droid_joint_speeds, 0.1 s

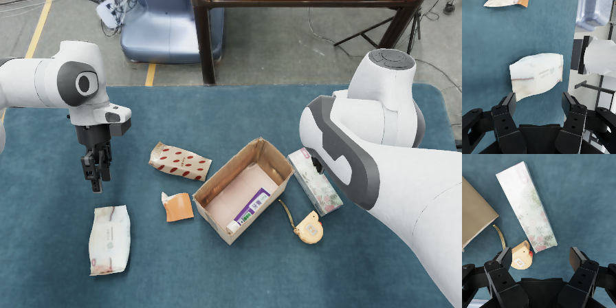R joints 15 15 -17 -119 3 122 -57, 533 -260 168, -19 -2 -98, 15 -99 0, 74. L joints 30 42 -29 -91 16 80 33, 479 320 130, -73 -4 -68, -68 -10 73, 60. Camera 249 -23 888, 39 3 -92, 6 -100 -1

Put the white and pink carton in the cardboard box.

[0.06, 0.49, 0.20, 0.72, -0.19, -0.26, -0.40, 0.12, 0.00, 0.11, -0.02, 0.02, 0.03, 0.03, -0.03, 0.30]
